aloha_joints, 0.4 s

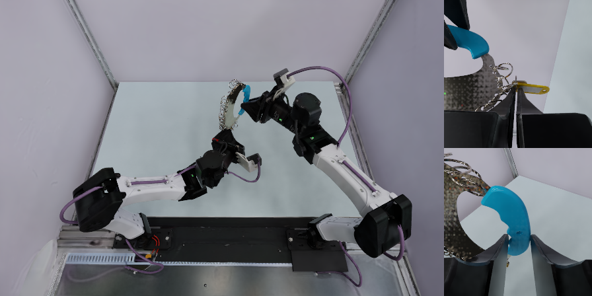R joints 26 72 61 10 -21 16, 341 -57 345, 68 74 -2, 71 -65 -27, 27. L joints -63 83 44 37 -36 79, 296 2 263, 89 -46 -2, -10 -13 -99, 2. Camera -192 11 952, 52 2 -85, 1 -100 -1
[-1.103, 1.447, 0.759, 0.641, -0.621, 1.387, 0.02, 0.445, 1.250, 1.056, 0.179, -0.374, 0.281, 0.32]

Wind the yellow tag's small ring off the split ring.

[-1.108, 1.447, 0.741, 0.666, -0.625, 1.385, 0.00, 0.440, 1.250, 1.053, 0.181, -0.383, 0.289, 0.00]
